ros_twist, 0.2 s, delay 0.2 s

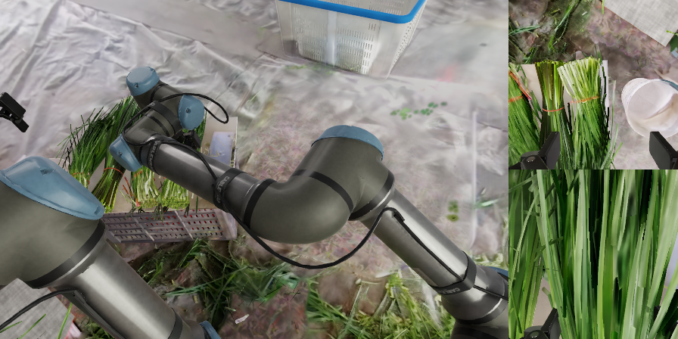R 673 252 311, 9 -1 -100, -11 -99 0, 87. L 625 608 555, 0 1 -100, 16 99 1, 87. Camera 16 8 1046, 60 2 -80, -11 -99 -11

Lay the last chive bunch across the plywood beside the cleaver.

right_twist: {linear: {x: -0.002, y: -0.002, z: 0.139}, angular: {x: 0.01, y: -0.01, z: 0.01}}
right_gripper: {position: 0.087}
left_twist: {linear: {x: 0.000, y: 0.000, z: 0.000}, angular: {x: 0.00, y: 0.00, z: 0.00}}
left_gripper: {position: 0.088}
